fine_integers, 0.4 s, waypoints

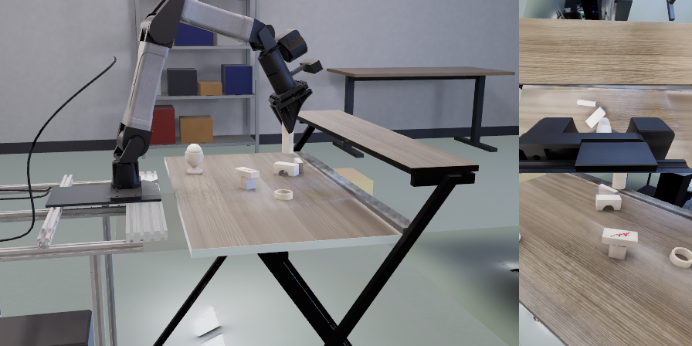R 411 85 131, 48 2 -88, 3 -100 0, 27. Camera 21 -1400 382, 20 95 -24, 98 -21 0
41132,8522,13092,-30307,-490,-7751,2714

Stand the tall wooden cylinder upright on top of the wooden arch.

41558,10945,12379,-30338,-741,-7796,2191
